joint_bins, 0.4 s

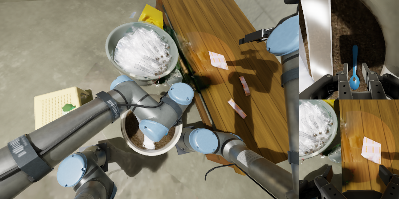R joints -108 -66 -106 -69 99 -18, 378 -524 641, 51 -1 -86, 1 -100 1, 88. L joints -143 -90 -114 -75 80 -42, 102 -141 374, -24 0 -97, -19 -98 4, 30. Camera 71 1 972, 31 -13 -94, -18 -98 8

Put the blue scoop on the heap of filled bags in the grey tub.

128 128 128 128 128 128 255 128 129 127 130 129 127 0
